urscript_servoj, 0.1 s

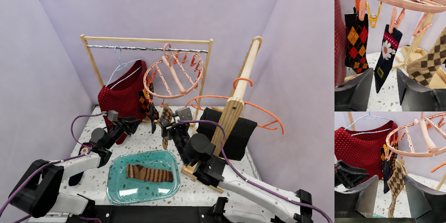R joints 59 59 55 17 36 -9, 263 -64 419, 90 38 19, 39 -92 2, 48. L joints -19 82 33 61 16 -18, 383 112 269, 80 -57 21, -61 -76 24, 44. Camera -121 -67 851, 69 2 -72, 1 -100 -1
servoj([1.0352, 1.0215, 0.9664, 0.2992, 0.6261, -0.1645]) # right
rq_move(115) # right
servoj([-0.3298, 1.4263, 0.5796, 1.0716, 0.2820, -0.3077]) # left
rq_move(125) # left

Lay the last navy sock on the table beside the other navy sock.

rq_move(114) # right
servoj([-0.3278, 1.4367, 0.5784, 1.0703, 0.2844, -0.3063]) # left
rq_move(122) # left
